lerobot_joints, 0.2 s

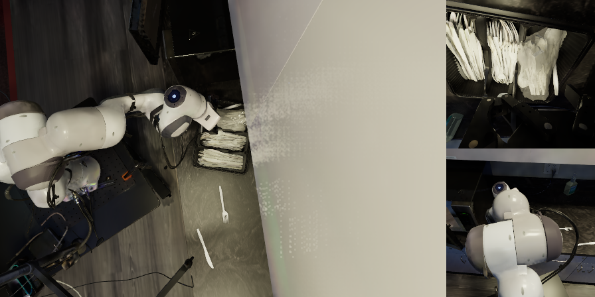R joints -10 14 -4 -127 -22 161 40, 611 -162 139, 30 -22 -93, 58 81 0, 87. Camera 492 -361 1341, 5 8 -100, 82 -57 0
{"j1.pos": -10.1, "j2.pos": 13.6, "j3.pos": -4.4, "j4.pos": -127.4, "j5.pos": -22.2, "j6.pos": 160.6, "j7.pos": 40.0, "grip.pos": 99}

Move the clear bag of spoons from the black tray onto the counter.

{"j1.pos": -9.7, "j2.pos": 14.2, "j3.pos": -4.8, "j4.pos": -126.7, "j5.pos": -22.9, "j6.pos": 160.5, "j7.pos": 40.8, "grip.pos": 99}
